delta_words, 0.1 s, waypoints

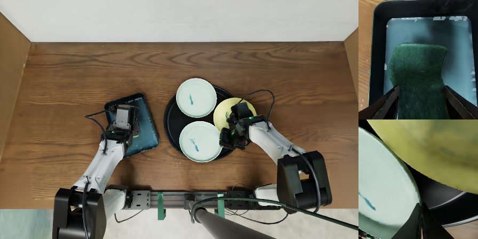R 179 885 182, -32 94 -9, 93 30 -22, 3. L -220 843 256, -19 86 47, 94 3 33, 51. Camera 922, 0 95 31, 100 0 0

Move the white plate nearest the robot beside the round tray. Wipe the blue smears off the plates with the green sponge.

R up 1 tipaway 0 close 3 L right 60 up 30 near 10 tipaway 2 cw 5 tipright 1 close 41
